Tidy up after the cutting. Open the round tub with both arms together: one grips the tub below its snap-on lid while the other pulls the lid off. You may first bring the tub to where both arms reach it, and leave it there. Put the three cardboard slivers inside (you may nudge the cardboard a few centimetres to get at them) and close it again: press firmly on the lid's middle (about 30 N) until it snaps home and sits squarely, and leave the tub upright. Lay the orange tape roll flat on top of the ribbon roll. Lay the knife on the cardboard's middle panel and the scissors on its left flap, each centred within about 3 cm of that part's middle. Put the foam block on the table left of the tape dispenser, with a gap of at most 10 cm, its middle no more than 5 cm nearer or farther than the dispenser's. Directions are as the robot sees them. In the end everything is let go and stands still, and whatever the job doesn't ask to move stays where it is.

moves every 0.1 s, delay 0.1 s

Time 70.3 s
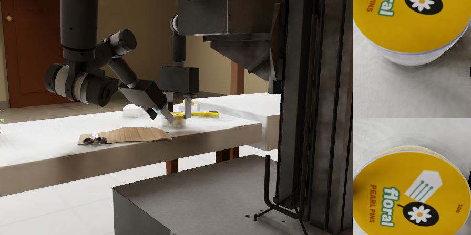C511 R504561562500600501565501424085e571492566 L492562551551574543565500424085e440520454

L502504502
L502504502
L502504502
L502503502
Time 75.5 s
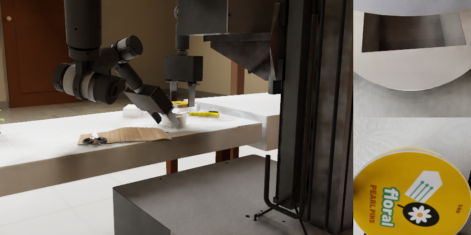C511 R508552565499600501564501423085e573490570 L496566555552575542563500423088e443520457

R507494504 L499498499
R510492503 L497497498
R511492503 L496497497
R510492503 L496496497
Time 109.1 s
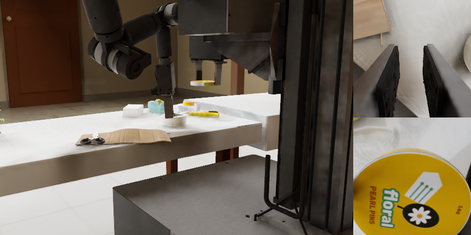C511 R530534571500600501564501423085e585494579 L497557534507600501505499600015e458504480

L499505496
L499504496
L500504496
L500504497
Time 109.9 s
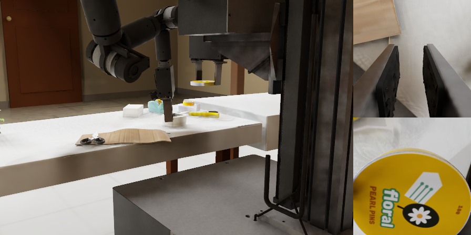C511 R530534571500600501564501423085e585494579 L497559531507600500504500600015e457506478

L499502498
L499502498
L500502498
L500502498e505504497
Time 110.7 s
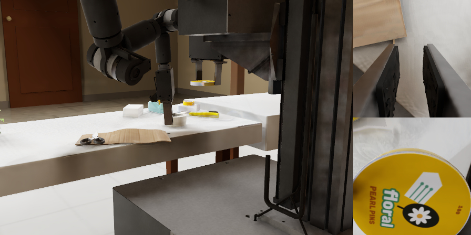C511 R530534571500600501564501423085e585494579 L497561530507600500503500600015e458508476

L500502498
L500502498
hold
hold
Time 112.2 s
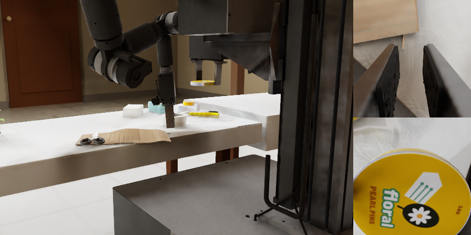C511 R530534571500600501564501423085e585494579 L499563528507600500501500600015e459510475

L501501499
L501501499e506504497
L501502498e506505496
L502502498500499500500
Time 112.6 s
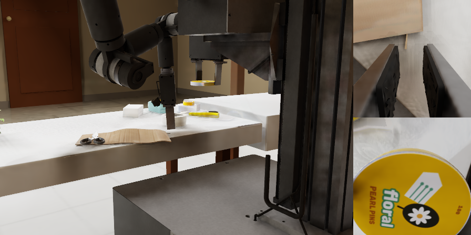C511 R530534571500600501564501423085e585494579 L499564527507600500499500600015e460511474

L502501499
L502501499
L501501499500499500500
L501501499
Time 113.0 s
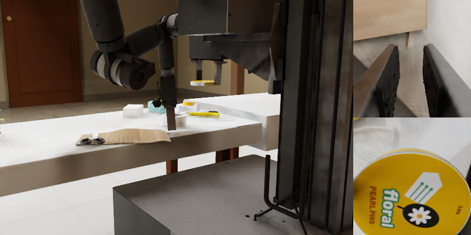C511 R530534571500600501564501423085e585494579 L499565527507600500499500600015e461512473

L501502499
L502502498
hold
hold
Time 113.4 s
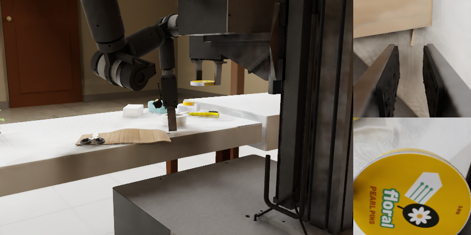C511 R530534571500600501564501423085e585494579 L500565526507600500498500600015e461513473

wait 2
L499501500
L499503501
L500503501
L500503500
L500503500
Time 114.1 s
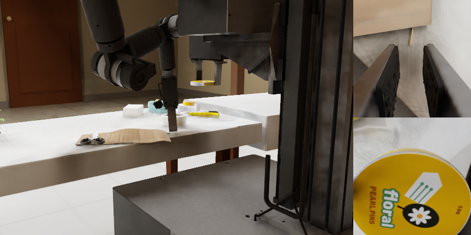C511 R530534571500600501564501423085e585494579 L500566526507600500498500600015e462513472

L500502500
L500502500
L499503500
L498502500
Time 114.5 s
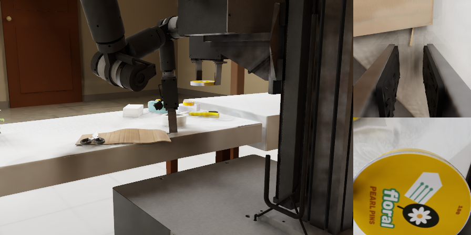C511 R530534571500600501564501423085e585494579 L500566526507600500498500600015e462513472

L498502500e504503497
L498502500e504503497
hold
L499502500
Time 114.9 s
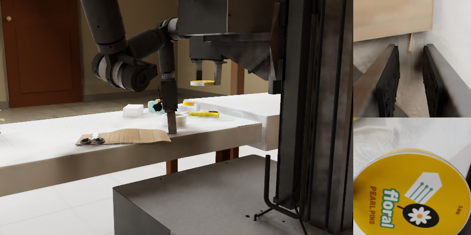C511 R530534571500600501564501423085e585494579 L500567526507600500498500600015e462514471

L499502500
L500502500
hold
hold
hold
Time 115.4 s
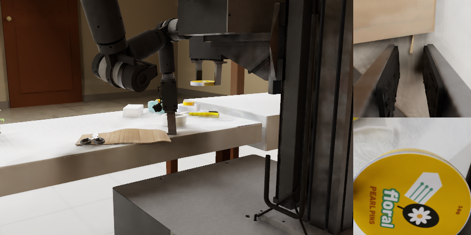C511 R530534571500600501564501423085e585494579 L500568526507600500498500600015e462514471

hold
L499500500
L498501500
L497500500
L497500500
L498500500
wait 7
L499501500500499500495
L499501500500499500495
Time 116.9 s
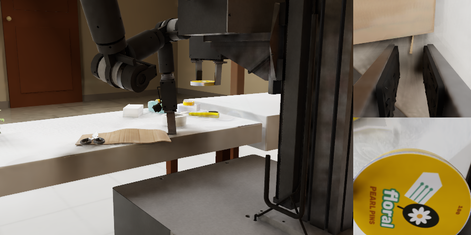C511 R530534571500600501564501423085e585494579 L500568526508600500498500600014e462514471

L499500501500500500495
L499500501500500500495
L498501500500500500495
L498501500500499500495
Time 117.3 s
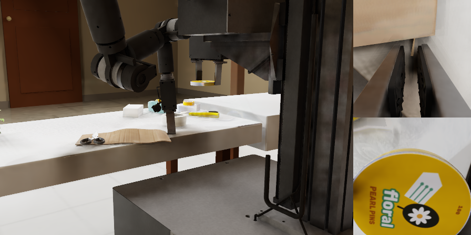C511 R530534571500600501564501423085e585494579 L499568526508600500498500600006e462514471

hold
hold
hold
L503496500
L506493499
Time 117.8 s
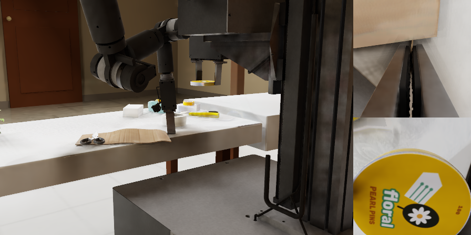C511 R530534571500600501564501423084e585494579 L499568526508600500497501600001e462514471

L504487499
L501481500
L498471514
L495463526
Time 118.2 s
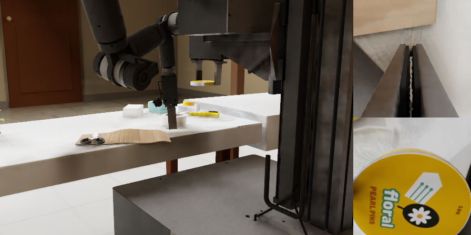C511 R530534571500600501564501423084e585494579 L500562526507600499498501600001e462512473

L496476518
L499493505
hold
hold
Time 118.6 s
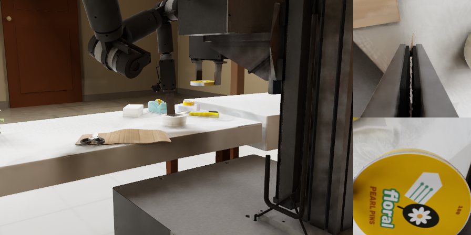C511 R530534571500600501564501423084e585494579 L499553532507600500497500600001e458503481

hold
L500497504503507502500
L500495509507515503500
L500495510507517503500
L500494510507517503500
L500495510507516503500
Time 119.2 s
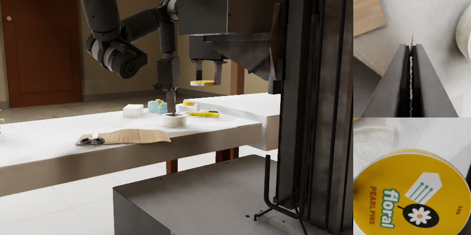C511 R530534571500600501564501423084e585494579 L499552535505600506518493598001e457502481

L500496510506516503500e506506497
L500498510507517503500
L500499511507516503500
L500501511506516503500
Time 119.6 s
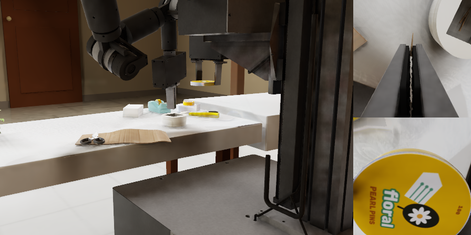C511 R530534571500600501564501423084e585494579 L499550540503599517543484589000e457503480

L501502511506516503500
L501503512507516503500
L501503512507516503500
L500503512507516503500
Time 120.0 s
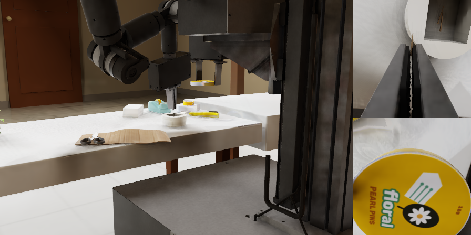C511 R530534571500600501564501423084e585494579 L499551545503597526565478573000e458506478

L500503512507517503500
L500504512507517503500
L501504512507516503500
L501503510506514503500e499507494
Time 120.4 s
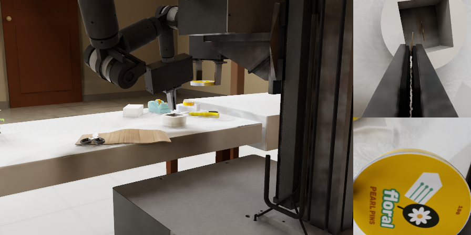C511 R530534571500600501564501423084e585494579 L500552550507594535583475550000e456509475

L500502508505511502500
L500501507504510502500
L500502506503509502500
L501505505502505501500e508507494
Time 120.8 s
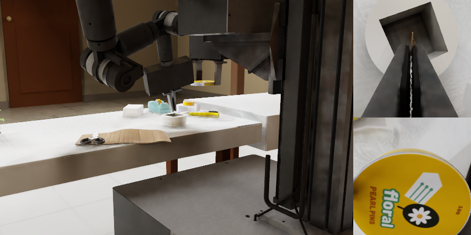C511 R530534571500600501564501423084e585494579 L500554553511591540591475533000e455511473

L501507504e514509493
L502507502
L501506502
L501506502
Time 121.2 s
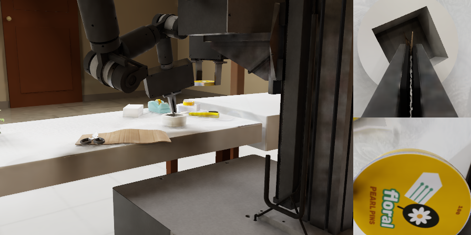C511 R530534571500600501564501423084e585494579 L501556555511591541592475529000e457513472

L501505502
L500504502e509504497
L500504502e510504497
L501504502
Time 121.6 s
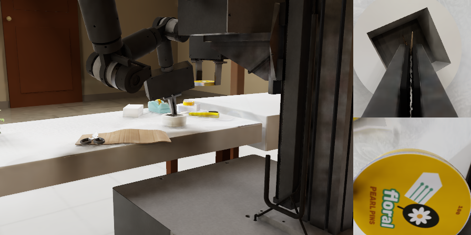C511 R530534571500600501564501423084e585494579 L501558556511590541592475529000e459514471

L501503502
L501503501
L500503501
L500502501
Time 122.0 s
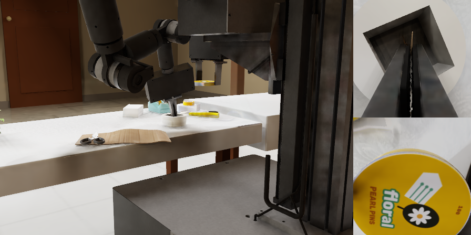C511 R530534571500600501564501423084e585494579 L501559557511591541592475530000e460514471

L500502501
L500502501
L500502501e506502498
L500502501e506502498
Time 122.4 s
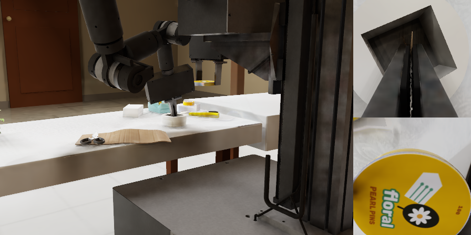C511 R530534571500600501564501423084e585494579 L501560557511591541592475529000e460514471

L501502501
L501502501
L500502501
L500502501
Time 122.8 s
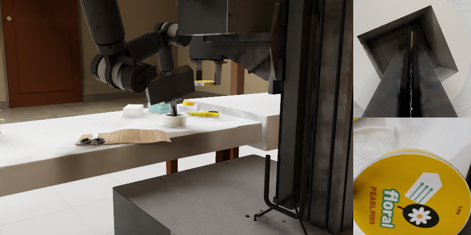C511 R530534571500600501564501423084e585494579 L501561558511591541592475530000e462515470

L500502501
L500501501
hold
hold
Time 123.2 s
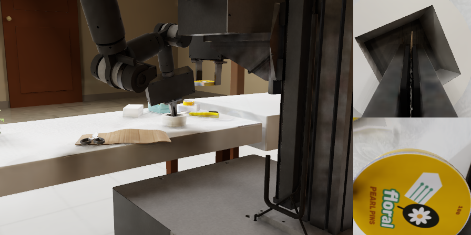C511 R530534571500600501564501423084e585494579 L501562558511591541592475530000e462515470

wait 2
L500500500500500500515
L500500500500500500515
L500500500500500500505
hold
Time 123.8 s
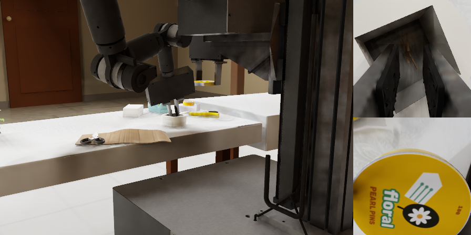C511 R530534571500600501564501423084e585494579 L501562558511591541592475530015e462515470

hold
hold
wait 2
L498483492
L496465484
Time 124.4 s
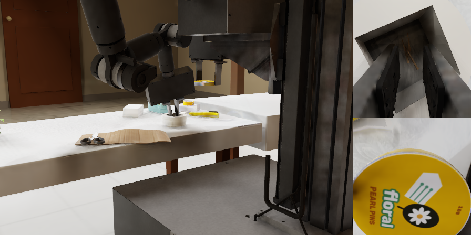C511 R530534571500600501564501423084e585494579 L501561557511591541592475530015e461515470

L494477488502507501500
L494491495506514502500
L494496497507516502500
L494497497506516502500
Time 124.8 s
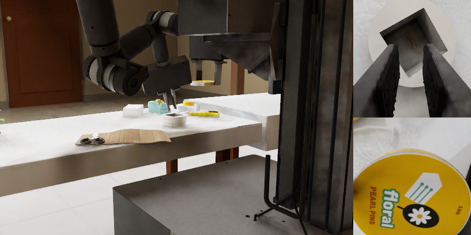C511 R530534571500600501564501423084e585494579 L499552553515588544596476515015e456516468

L493497497506516502500
L493496498507517502500e487506487
L493497497507517502500e490507487
L494497496506516502500
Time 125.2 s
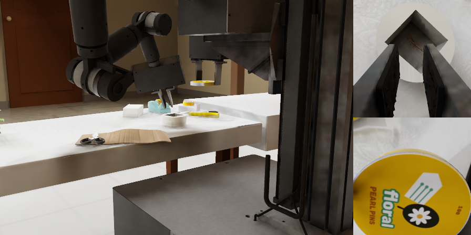C511 R530534571500600501564501423084e585494579 L496550552525584548597479486015e448517464

L497499498503509501500
L497499498503509501500
L495497498505513501500e496504492
L496498498504509501500e502506492
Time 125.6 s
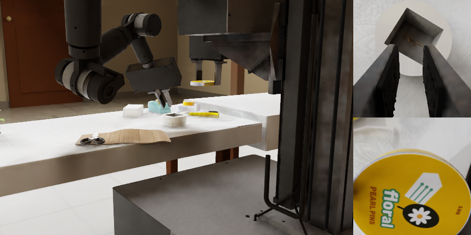C511 R530534571500600501564501423084e585494579 L494549551532581548593483467015e443518461

L497498498503508501500
L496497498504511501500
L496498498504511501500
L497499499502506501500e502503497
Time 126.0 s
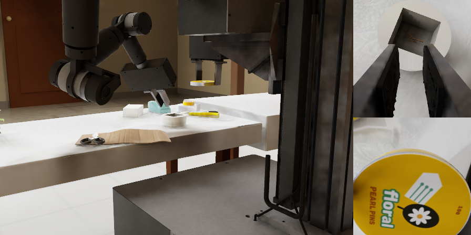C511 R530534571500600501564501423084e585494579 L493549550538579547587487452015e441518458

L498499499502505500500e506504497
L498498499503507500500
L497498498503507501500
L498498498503507501500
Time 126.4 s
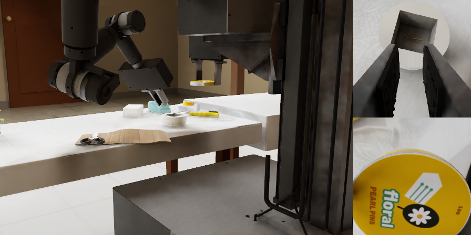C511 R530534571500600501564501423084e585494579 L492548550542578546581490443015e440518457

L498499499502506501500
L498499499502505501500e501501499
L498498499502505500500e503502499
L498498500502504500500
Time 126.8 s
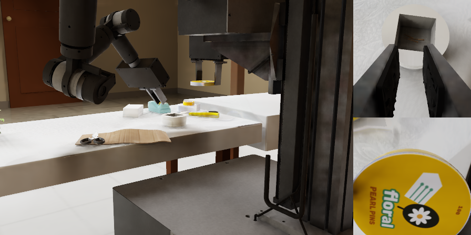C511 R530534571500600501564501423084e585494579 L491546550545576546576494435015e438518457

L499499499502504501500
L499499499502505501500
L499499500501504500500
L498499500501503500500
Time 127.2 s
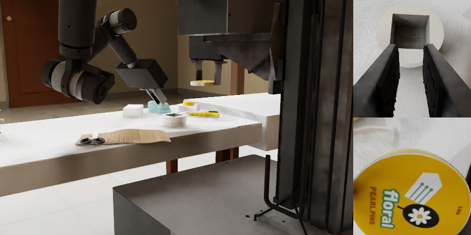C511 R530534571500600501564501423084e585494579 L491547549548576544571496430015e437518456

L498499499502504501500
L498499499502505501500
L498499499502505500500
L498499499502505500500
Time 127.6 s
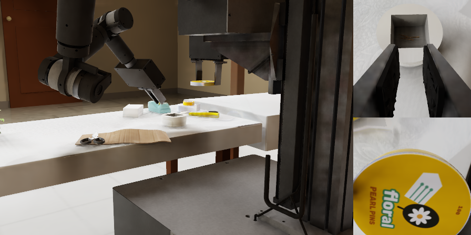C511 R530534571500600501564501423084e585494579 L490546548551575543566499425015e435517456

hold
hold
hold
hold
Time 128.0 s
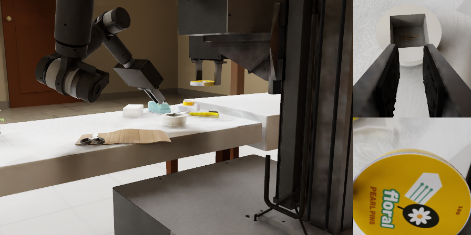C511 R530534571500600501564501423084e585494579 L489546548552574542563500423015e434516456

hold
R496504499 L500500500500500500540
R492508498 L500500500500500500540
R490509497 L500500500500500500540
R490509497 L500500500500500500531
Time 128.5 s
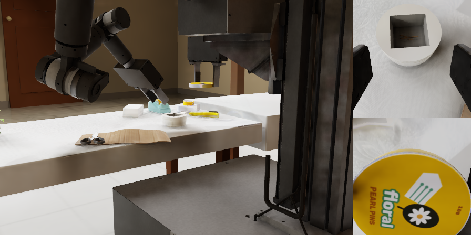C511 R528536571500600501564501423084e585495578 L489546548552574542563500423064e434516456

R490509498501500501490 L500500500500500500514
R490509498
R490509497
R490509497
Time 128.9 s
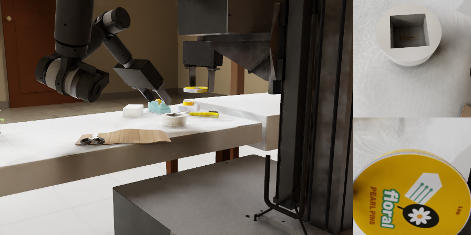C511 R524540570499600502564502423084e583495576 L489546548552574542563500423086e434516456

R494505498
R494505498e496503494
R491508498e495503492
R490509497
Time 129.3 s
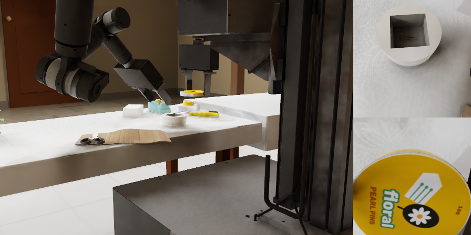C511 R520543569499600502564502423084e581496574 L489546548552574542563500423086e434516456

R490509497
R490509498
R490509498
R490509498501500501490
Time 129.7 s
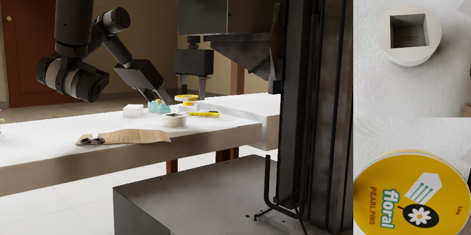C511 R516547568499600501564502423084e579496572 L489546548552574542563500423086e434516456

R490509497
R494506498
R494505498
R493506498
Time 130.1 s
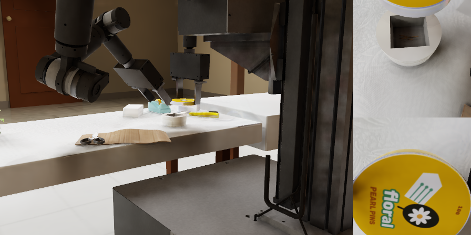C511 R512550567498600502564503423084e577496570 L489546548552574542563500423086e434516456

R493506498
R494505498
R494505498e498495501
R495504499e498495502
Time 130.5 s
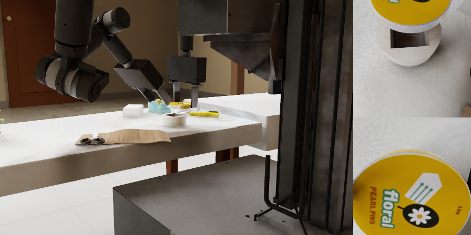C511 R509553566498600502564503423084e575495568 L489546548552574542563500423086e434516456

R496504499
R495504498
R496503499
R497503499
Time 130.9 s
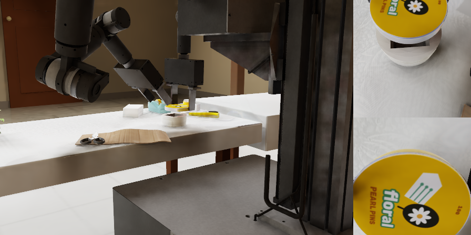C511 R508555565498600502564503423084e574494568 L489546548552574542563500423086e434516456

R497503499
R497502499
R498501499
R498501499
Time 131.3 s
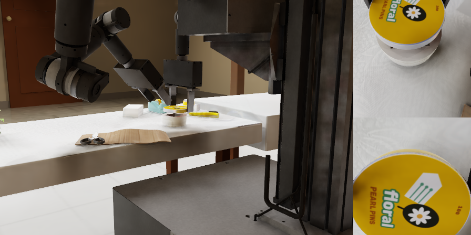C511 R507556565498600502564503423084e573494567 L489546548552574542563500423086e434516456

R498502498
R498502499e500497503
R498501499e501496504
R498501499
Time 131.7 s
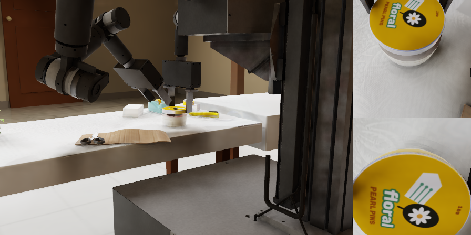C511 R505557564498600502564503424084e573493567 L489546548552574542563500423086e434516456

R499501499
R499501499
R498501499
R498501498
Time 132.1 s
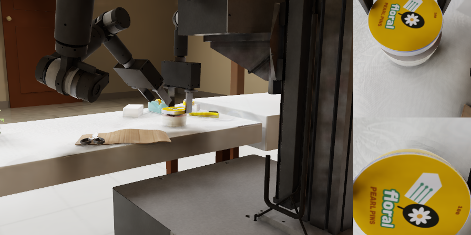C511 R505557564498600502564503423084e572492567 L489546548552574542563500423086e434516456

R499502498
R499502499
R498501499
hold
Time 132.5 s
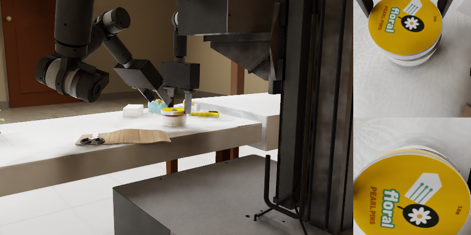C511 R504558563498600502564503423084e572492567 L489546548552574542563500423086e434516456

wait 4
R501501500
R501502499
R501501499
R502502499
R501502499
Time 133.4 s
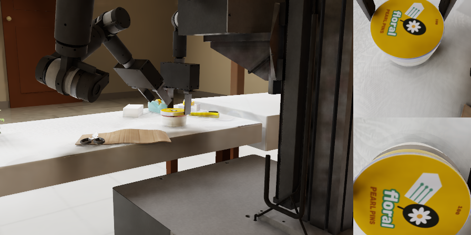C511 R504558562498600502564503423084e572493566 L489546548552574542563500423086e434516456

R501502499
R501502500
R501502500
R501503500
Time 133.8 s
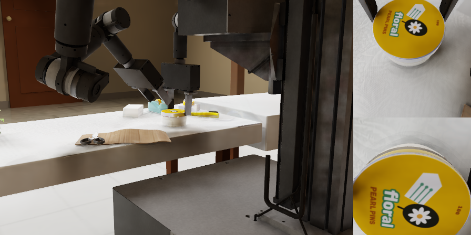C511 R505559562498600502564503423084e572493566 L489546548552574542563500423086e434516456

R500503500
R500502500
R500502500
R500503500
